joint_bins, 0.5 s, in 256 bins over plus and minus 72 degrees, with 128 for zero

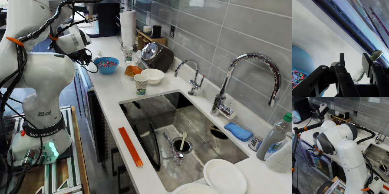R joints 76 34 -6 -116 -26 173 47, 210 657 222, 21 35 -92, -77 64 7, 34. Camera 116 -611 798, 34 75 -57, 93 -37 6

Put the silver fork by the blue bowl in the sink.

133 139 125 152 132 113 137 99
